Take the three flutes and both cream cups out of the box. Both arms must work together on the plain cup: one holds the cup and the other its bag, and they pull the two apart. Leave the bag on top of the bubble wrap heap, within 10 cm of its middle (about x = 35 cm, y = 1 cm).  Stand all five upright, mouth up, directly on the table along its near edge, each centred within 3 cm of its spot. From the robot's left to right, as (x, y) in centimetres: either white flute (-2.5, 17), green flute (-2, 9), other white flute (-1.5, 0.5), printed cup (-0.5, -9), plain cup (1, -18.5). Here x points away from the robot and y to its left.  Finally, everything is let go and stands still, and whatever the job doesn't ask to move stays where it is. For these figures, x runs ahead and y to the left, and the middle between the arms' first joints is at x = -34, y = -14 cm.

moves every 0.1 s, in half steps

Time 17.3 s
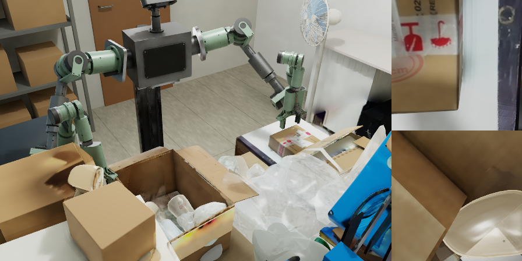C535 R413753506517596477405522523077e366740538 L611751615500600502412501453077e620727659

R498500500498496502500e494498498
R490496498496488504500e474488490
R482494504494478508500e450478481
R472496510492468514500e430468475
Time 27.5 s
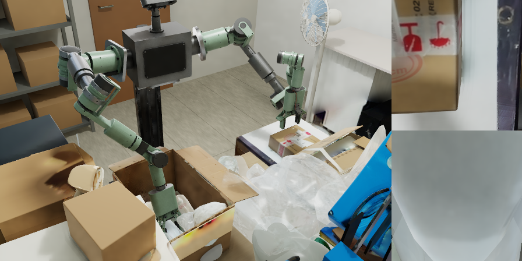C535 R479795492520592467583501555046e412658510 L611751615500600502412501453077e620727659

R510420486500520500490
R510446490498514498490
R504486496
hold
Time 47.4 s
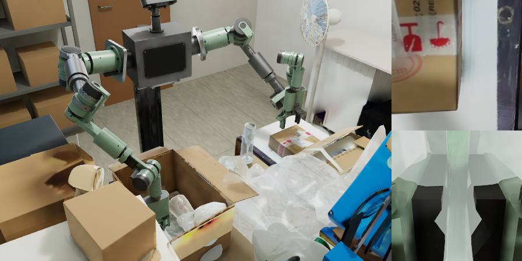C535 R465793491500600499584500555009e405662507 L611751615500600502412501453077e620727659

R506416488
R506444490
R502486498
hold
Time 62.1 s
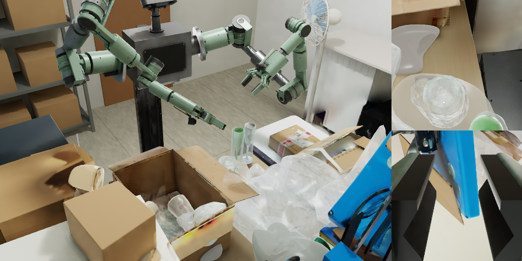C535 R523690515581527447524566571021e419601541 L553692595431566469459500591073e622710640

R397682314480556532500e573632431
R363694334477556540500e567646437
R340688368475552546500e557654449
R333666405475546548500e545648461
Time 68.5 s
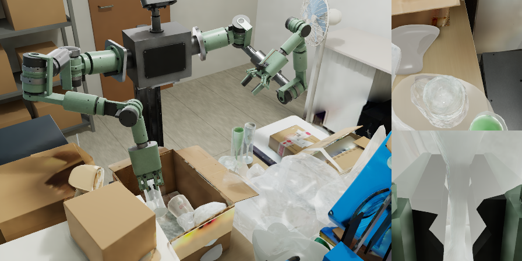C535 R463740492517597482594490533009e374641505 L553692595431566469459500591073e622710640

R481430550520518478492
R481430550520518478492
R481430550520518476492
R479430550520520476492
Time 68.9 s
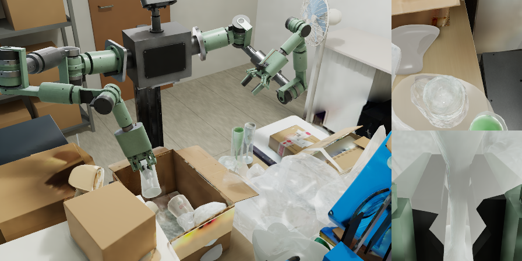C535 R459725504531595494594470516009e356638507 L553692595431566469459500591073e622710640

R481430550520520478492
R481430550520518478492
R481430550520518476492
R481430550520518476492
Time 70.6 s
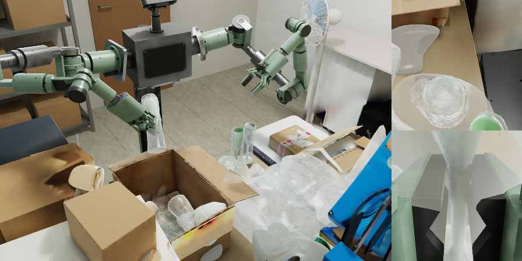C535 R467702537563575521578442476009e338637513 L553692595431566469459500591073e622710640

R580524605532498492492e574506469
R582526615538500495492e586510469
R582526621542504495492e592516469
R578530623544506497492e600520474
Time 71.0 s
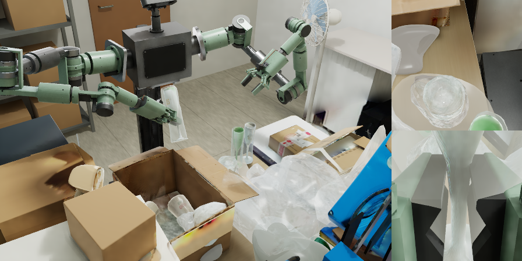C535 R485707562567562540574448457009e356639507 L553692595431566469459500591073e622710640

R572532621546508501492e606526478
R568538615546514505492e610532484
R560544607544518509492e612538490
R550550599542518513492e610542496
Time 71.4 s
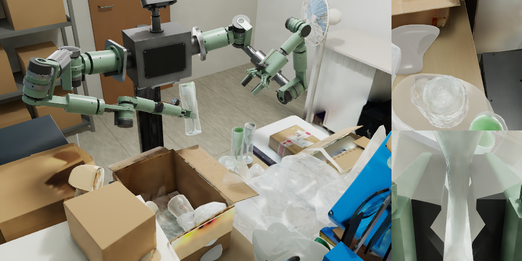C535 R500715585570549551569469434009e379646504 L553692595431566469459500591073e622710640

R545558591538520515492e608546504
R535566583534522517492e606546510
R527570572530524518492e598550516
R517572562526522520492e590548521
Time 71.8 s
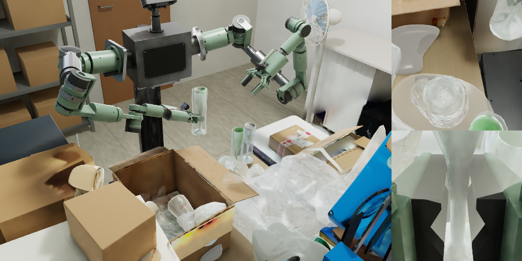C535 R507729601574545550558496418009e401656506 L553692595431566469459500591073e622710640

R507574554522520520492e582546523
R501570546516518516492e574542525
R497564538512518516492e566538527
R494556532508514514492e556534525
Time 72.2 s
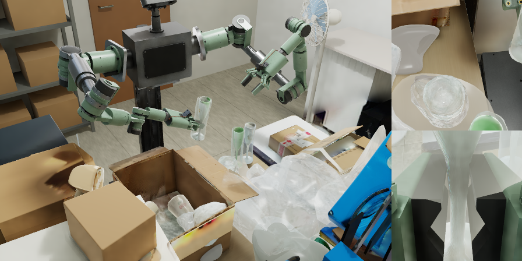C535 R508744610574550545545512412009e415664511 L553692595431566469459500591073e622710640

R492546524506512512492e542528521
R492532518504508508492e530520516
R494518510502504504492e518510510
R498506504e508504504
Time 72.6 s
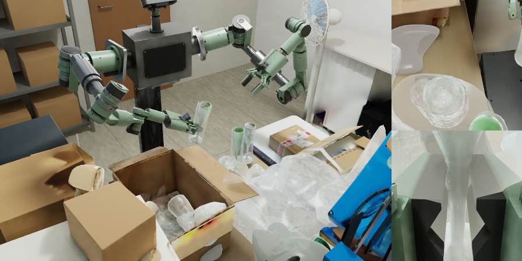C535 R506750612574553542539517410009e421668514 L553692595431566469459500591073e622710640

hold
hold
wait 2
R508504500500502498492e502512502
R530512500500506492492e506546508
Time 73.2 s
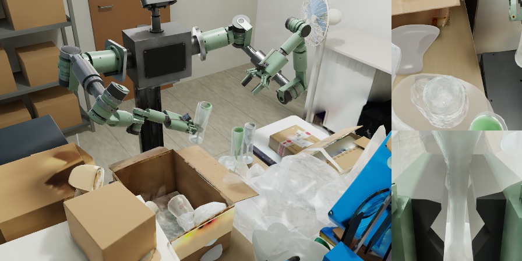C535 R508751612575551541538516409009e421672515 L553692595431566469459500591073e622710640

R556522499498512486492e508588516
R574534495498520482492e506626530
R580546489498528480492e499652546
R574556481496536482492e489666564
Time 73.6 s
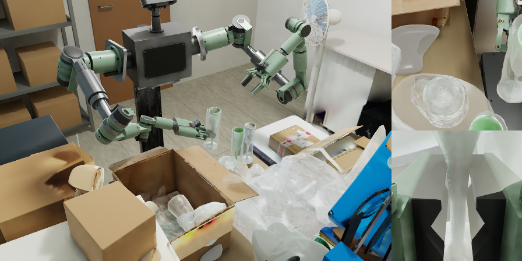C535 R524759610588541525524508403009e421697522 L553692595431566469459500591073e622710640

R558564473494540486492e479664578
R537576465494542492492e469654588
R517580462494540498492e463634591
R499574466494536502492e463606587
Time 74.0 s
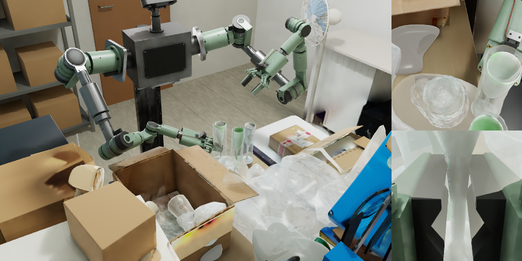C535 R531774601593536495494501400009e416727539 L553692595431566469459500591073e622710640

R488558474494528504492e471576572
R488536488498518504492e481544546
R496514498500508502492e494516518
hold
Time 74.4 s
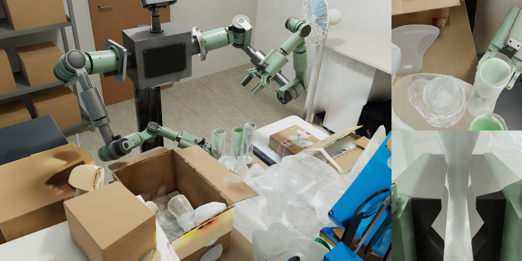C535 R529781599591538484483499401009e412737548 L553692595431566469459500591073e622710640

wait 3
R500502500
R500504500
R500504498
R500504498
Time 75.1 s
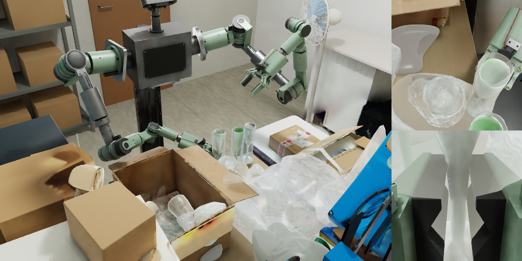C535 R530781599591538484483499401009e412737549 L553692595431566469459500591073e622710640

R500506500
R500506502
R500504500
R500504500e488508504
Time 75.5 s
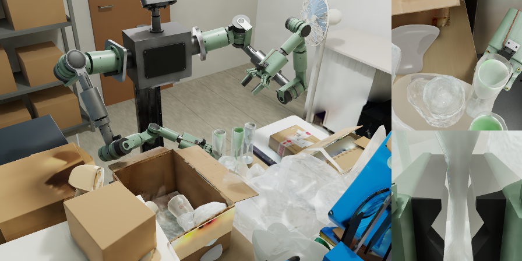C535 R530782599591538484483499401009e412737549 L553692595431566469459500591073e622710640

R498506500e486510504
R498506500
R500506500
R500506500
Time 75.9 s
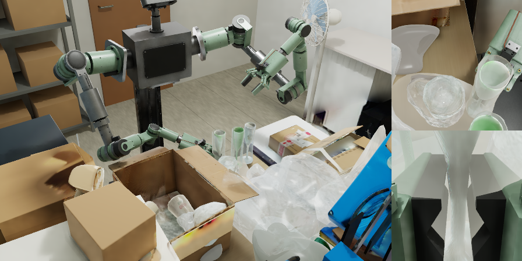C535 R530783599591537484483499401009e411738550 L553692595431566469459500591073e622710640

R500504500
R500506500
R500500500
R500500500
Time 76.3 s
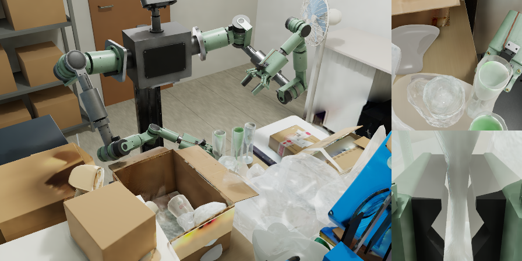C535 R530783599591537484483499401009e411739550 L553692595431566469459500591073e622710640

hold
hold
R500502500500500500516
R500500500500500500516
R500500500500500500514
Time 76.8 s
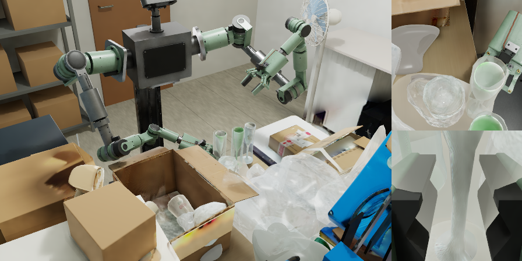C535 R530783599591537484483499401021e411739550 L553692595431566469459500591073e622710640

hold
hold
hold
hold
R470474508500500500512
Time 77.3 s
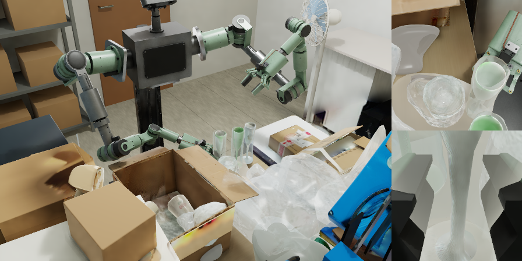C535 R529782599591537484483499401025e410738550 L553692595431566469459500591073e622710640

R442446515500500500512
R451436543506492500521
R469430570510484498515
R473432580512482498522
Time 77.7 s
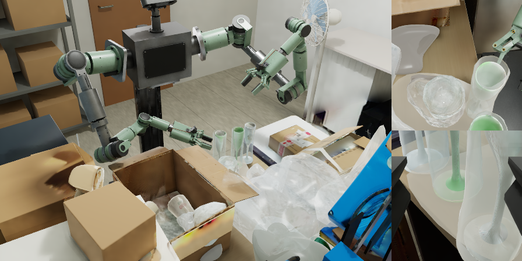C535 R519768610592538493491504401048e409738547 L553692595431566469459500591073e622710640

R475430578512482500515
R475430580512482500522
R475430580510482498515e518500512
R487460544506490498510e506502510
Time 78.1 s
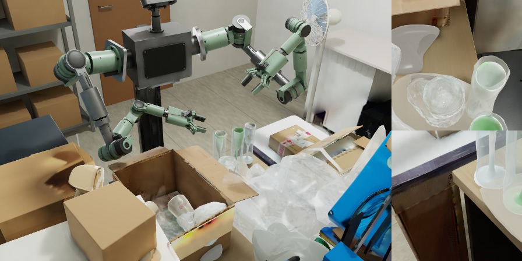C535 R514754626593537508504511401071e412737548 L553692595431566469459500591073e622710640

R498492508
hold
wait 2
R502496498498500498500e504496496
R506488494496498494500e510482482
